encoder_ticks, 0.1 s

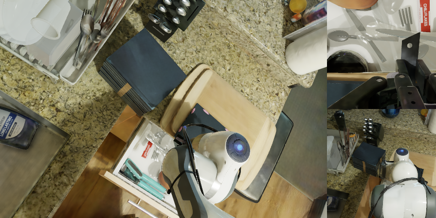R joints -11 9 -9 -135 2 146 10, 488 -190 58, 3 -3 -100, 55 84 -1, 17. Camera 425 240 1000, 19 -35 -92, 3 -93 36
1919,2155,1940,516,2068,3710,2159,17

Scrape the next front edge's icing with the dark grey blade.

1895,2169,1925,626,2079,3599,2170,0
